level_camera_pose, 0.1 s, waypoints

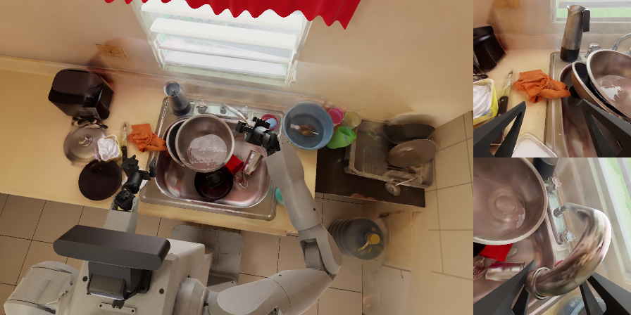R 58 1009 432, -39 72 57, 36 -45 81, 63. L -409 1066 309, 12 37 92, 99 1 -13, 89. Camera 1304, 0 96 28, 100 0 0
R514752358461572557536455581063 L398767327512537592599501487089

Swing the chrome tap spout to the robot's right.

R522750366462571559535452580062 L398766327
